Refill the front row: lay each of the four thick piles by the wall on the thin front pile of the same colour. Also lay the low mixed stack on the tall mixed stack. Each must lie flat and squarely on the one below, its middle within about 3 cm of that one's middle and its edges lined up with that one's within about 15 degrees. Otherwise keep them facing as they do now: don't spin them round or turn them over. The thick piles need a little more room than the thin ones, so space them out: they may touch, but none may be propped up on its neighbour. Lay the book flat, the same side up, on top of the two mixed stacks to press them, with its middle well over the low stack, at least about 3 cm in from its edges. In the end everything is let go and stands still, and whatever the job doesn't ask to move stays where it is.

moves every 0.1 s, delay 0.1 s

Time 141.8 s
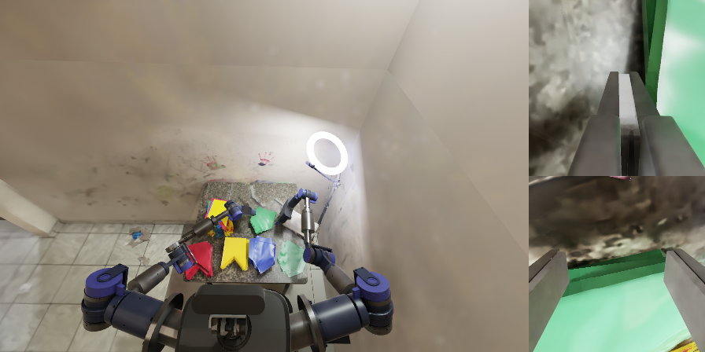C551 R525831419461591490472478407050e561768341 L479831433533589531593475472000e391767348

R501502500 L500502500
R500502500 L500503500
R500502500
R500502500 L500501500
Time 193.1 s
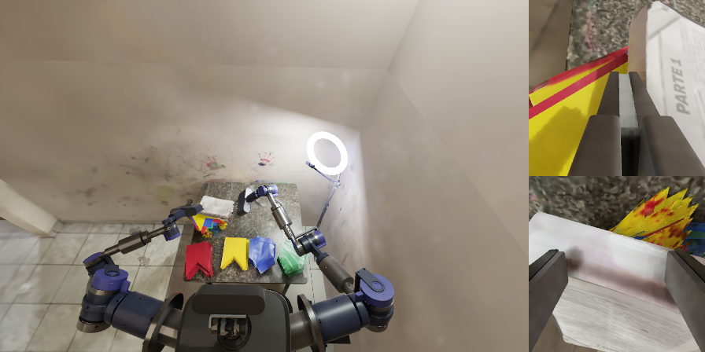C551 R452805427442581511493509401051e546756347 L397799432519568571597477496000e310756329

R497498500 L504500499
R497499500 L504501499
R498500500 L505501499
R498500500 L504501499
R497500500 L504501499
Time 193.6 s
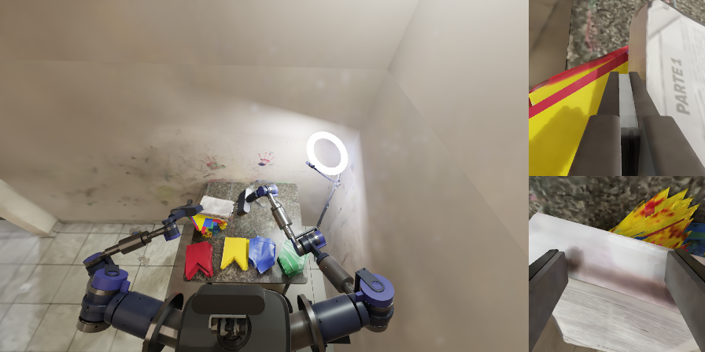C551 R452805427442581512493509401051e546756347 L397800432519568571597477496000e310756329

R497500500 L505502499
R498500501 L504502500
R498500501 L504502500
R497500500 L504502499e503507496
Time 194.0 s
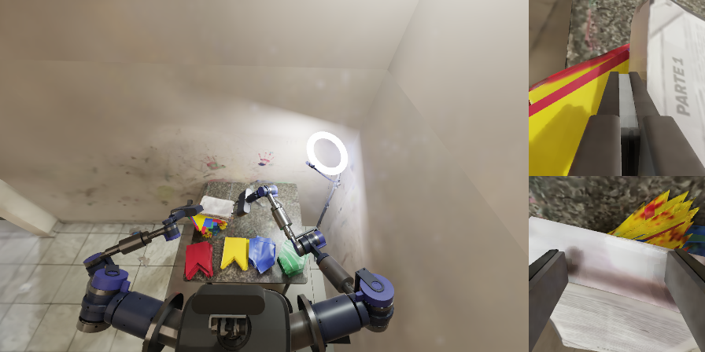C551 R453806427442581511493509401051e547756347 L397801432519568571597477496000e310756328

R497500500 L504502499e504507496
L504502499
R498499500 L504502499
R498500500 L504502499
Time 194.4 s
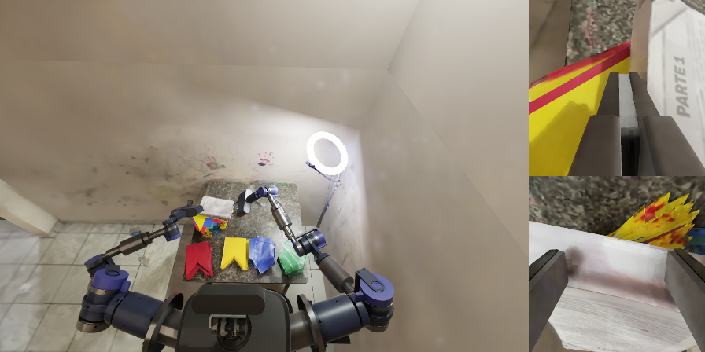C551 R453807427442581511493509401051e547756346 L397802432519568571597477496000e311758327

R497500500 L504501499
R497500500 L504501499
R497500500 L504502499
R498499500 L504501499
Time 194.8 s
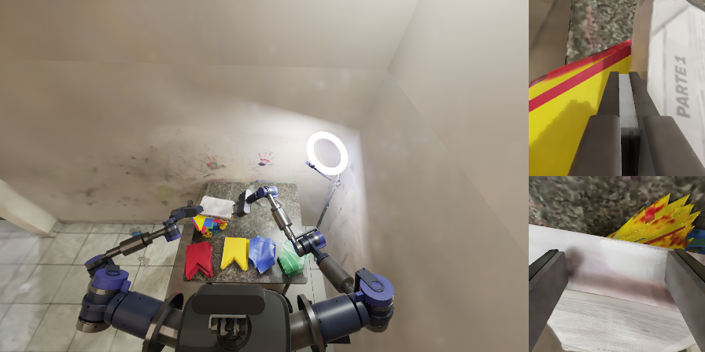C551 R452808427442581511493509401051e547756346 L397802432519568571597477496000e311758327

R498498500 L504500499
R498498500 L504500499e503505498
R498498500 L504500499e503505498
R498498500 L505500499
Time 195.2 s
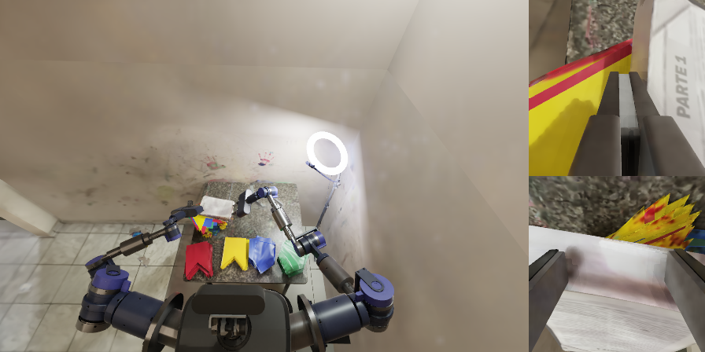C551 R452808427442581512493509401051e547757346 L397803432519568571597477496000e311759326

R498498500 L504499499
R498498500 L504499499
R497498500 L504500499
R497498500 L504500499
R503498500 L499500499
R509498500 L493499500
R511499499 L491500500
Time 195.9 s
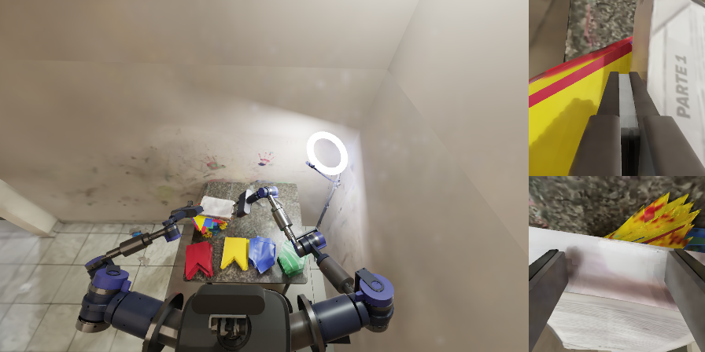C551 R453807427441580512491508401051e547758346 L398803431521568570597475495000e310759326

R512499499 L488500501
R508489500 L491489501
R504478500 L496477500
R501471500 L499471500
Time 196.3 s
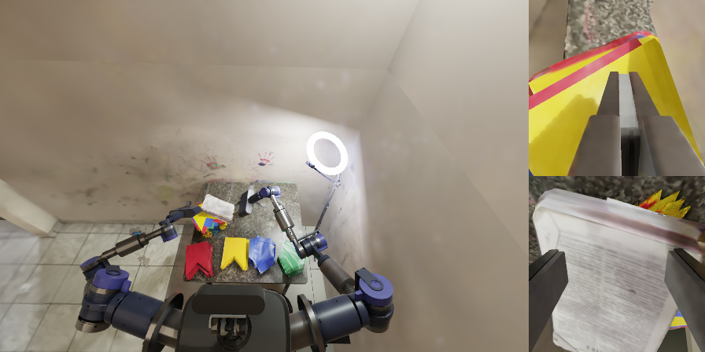C551 R455803426440579511491508401051e549759345 L396800431523568569596474495000e308756325

R501469500 L499468501
R509472500 L490471501
R517477501 L482476501e489490495
R522479501 L477479501e487490492
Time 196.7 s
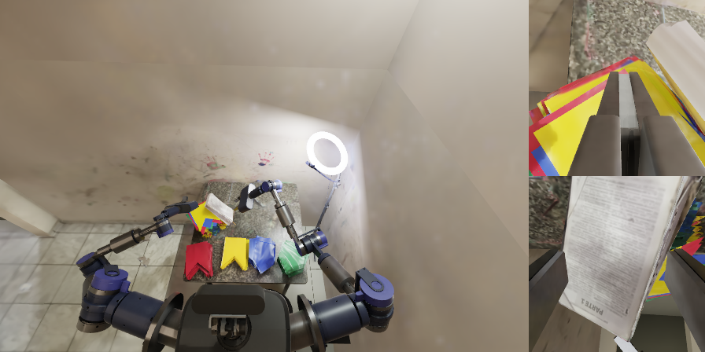C551 R457790426440579512492508401051e550757348 L393788431523568570596474494000e305751327

R524480501 L476479501
R525480501 L475480500
R525480501 L474480500
R514489501 L485489500
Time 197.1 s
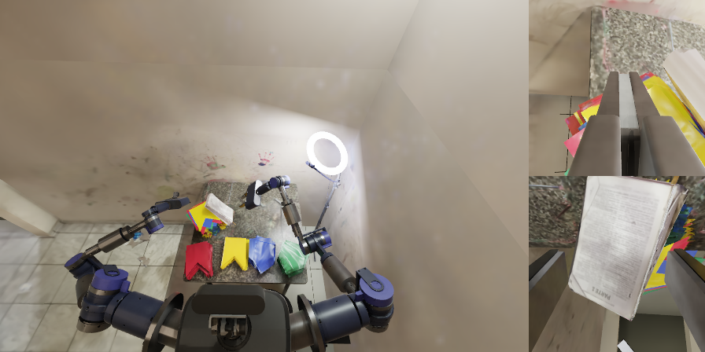C551 R469780426440579512491508401051e554758349 L381778431522568570596474495000e299745324

R504498501 L496498500
R500499500
hold
hold
R506501499505498501534 L503501500497500498540
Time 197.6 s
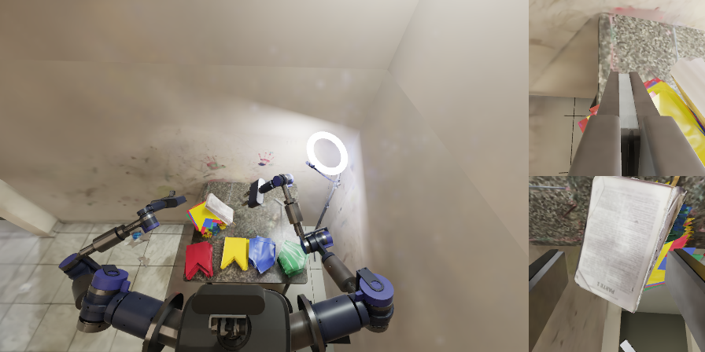C551 R470778426440579513491509401051e557759349 L379776432522568570597474495000e297743323

R512501497510496503534 L506502500495501496540
R513502496509497503515 L507502500495501496540
R512502497510497502500 L506502500494500496540
R513502497512496502500 L507501500494500495532
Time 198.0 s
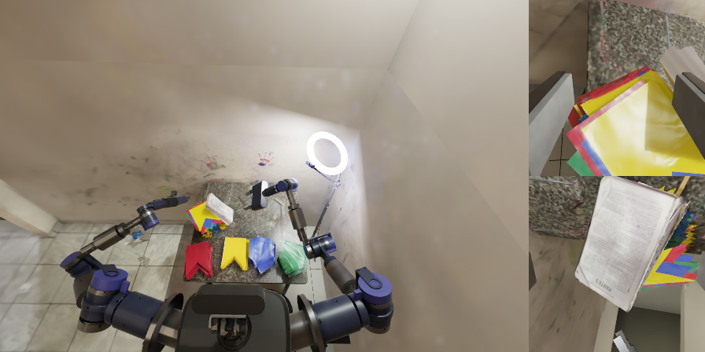C551 R475779425436574520496523403085e562767344 L383778430527572563595468496073e298743325

R512502497510497503500 L506501500495501496511
R512502497510497503500 L506502500494501496500
R513501497511496503500 L507501500494500495500e508506507
R511502497509496502500 L506501500495500496500e507506506
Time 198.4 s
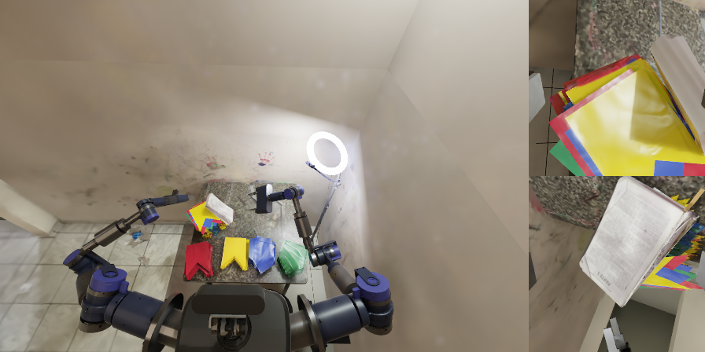C551 R480779424432567528500539408085e569775338 L386779430533576557592462498084e299743328

R511502497510496502500 L507502500494501496500
R513501497512496503500 L507501500494501496500
R512503497509497502500e511514481 L506501500495500496500
R511502497510497502500e511513482 L506501500495500496500
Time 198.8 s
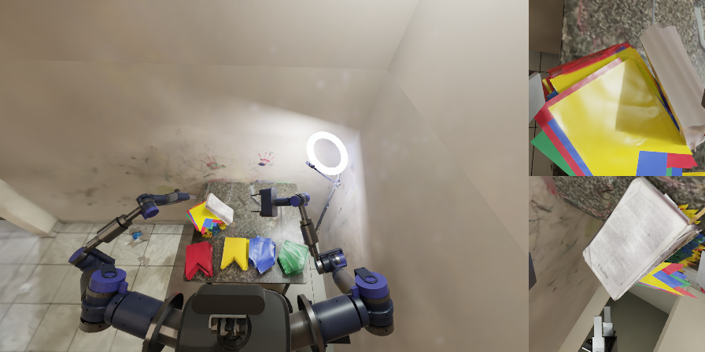C551 R485780423428561534504552414085e575780332 L388780430537578550590457500084e302744330

R512501497512496503500 L506502500494501496500
R511502497509497503500 L505501500495501496500
R511502497509497503500 L506501500495500496500
R512501497512496503500 L507502500494500496500
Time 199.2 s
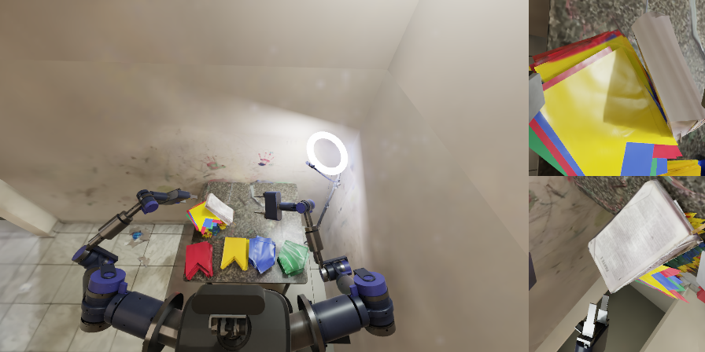C551 R489780421423551539506567426085e582786323 L391781430543580543587451504084e304745333

R510502497509497502500 L506501500495501496500
R511502497509497502500 L505501500495501496500
R513501497512496503500 L506502499494500496500
R511502497509497503500 L506501500495500496500
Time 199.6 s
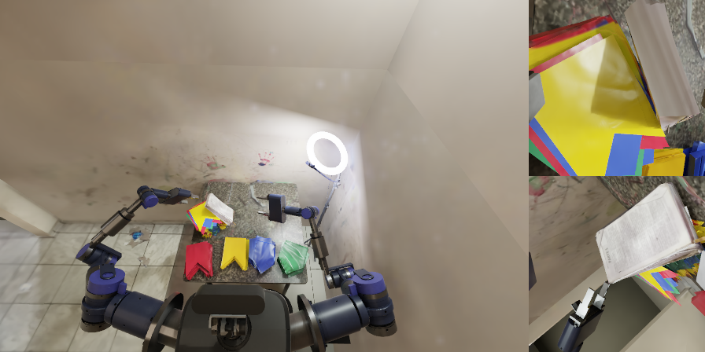C551 R494780420419541543508579439085e588789316 L394782430548581535584447508084e306745336

R510501497509497503500 L506501500495501496500
R512501497512496503500 L507502499494501496500
R511501498509497502500 L506501500495500496500
R511501497508497503500 L506501500495500496500
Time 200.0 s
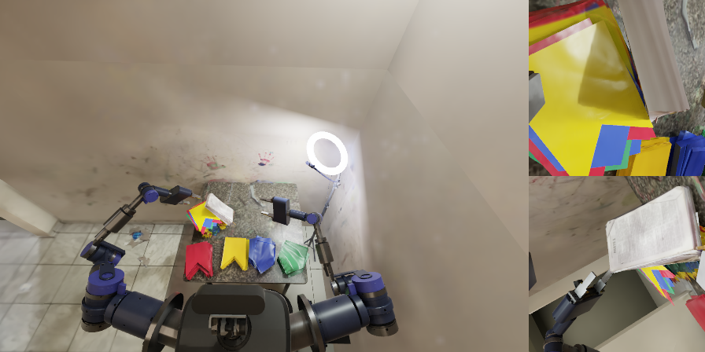C551 R499780418416531544508587452085e594792309 L396783430553580528581443512084e309746338

R512500496511496503500 L506502500494501496500
R510501497509497502500 L506501500495501496500
R510501498508497503500 L506500500495500496500
R510501497509497503500 L505501500495500497500
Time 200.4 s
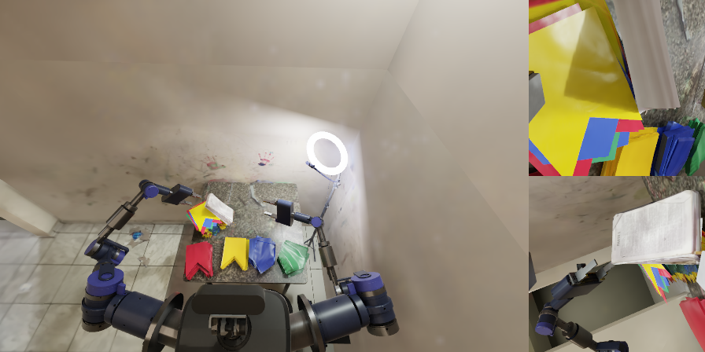C551 R503780417412522543507594466085e597793305 L398783429557579522578440515084e311746340

R509501497508497502500 L505501500496501497500
R507500498506498502500 L504501500496501497500
R507500499505498502500e496501495 L504501500496500497500
R507501498506498502500 L504500500497500498500
